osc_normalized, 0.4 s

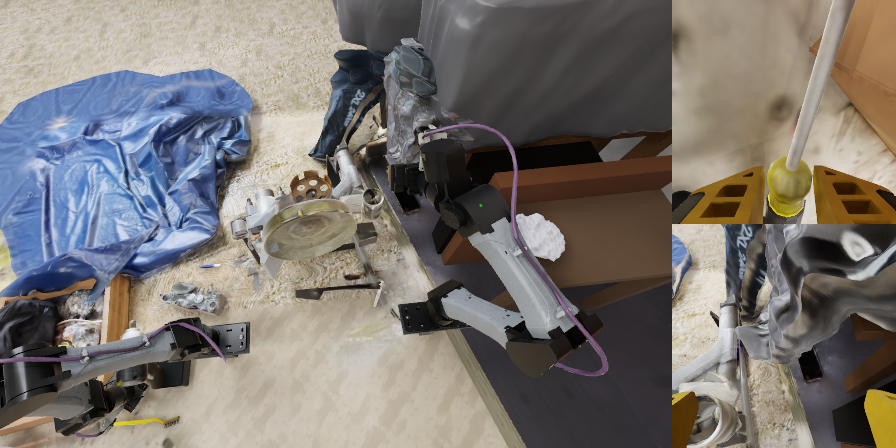R 272 -254 507, 84 0 -55, 0 -100 1, 93. L -68 580 35, 27 14 -95, 55 79 28, 24. Camera -173 -31 1107, 47 -3 -88, -11 -99 -2

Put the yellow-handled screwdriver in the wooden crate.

[0.000, 0.000, 0.000, 0.000, 0.000, 0.000, -1.00, -0.063, 0.031, 0.205, -0.009, -0.007, 0.092, 1.00]
